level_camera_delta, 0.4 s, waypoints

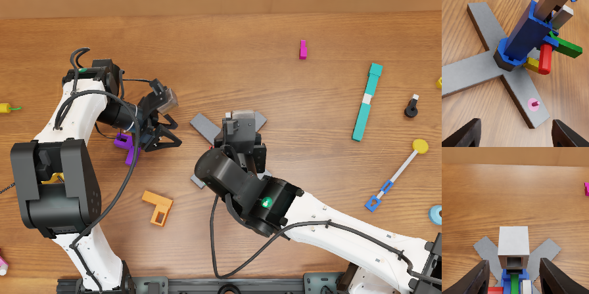R 30 708 287, -8 50 86, 100 1 9, 40. L -104 787 315, 78 62 -8, 24 -41 -88, 55. Camera 913, 0 94 34, 100 0 0

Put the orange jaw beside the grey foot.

R500500500500500500501 L479514478457463515501
